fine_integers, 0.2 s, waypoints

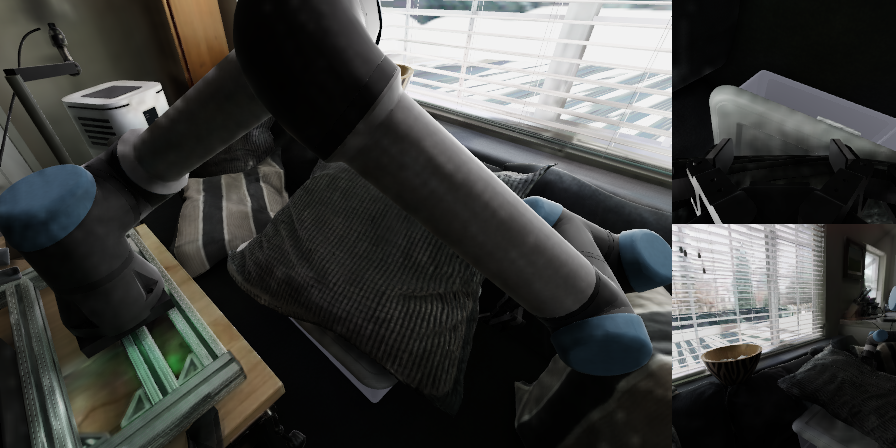R 545 -426 234, 9 54 -83, -94 -22 -25, 85. Camera 37 -537 781, 52 59 -61, 72 -69 -5
54480,-42640,23350,-20880,15465,3561,8488

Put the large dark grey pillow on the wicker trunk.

53565,-33466,22350,-20738,15156,4777,8500
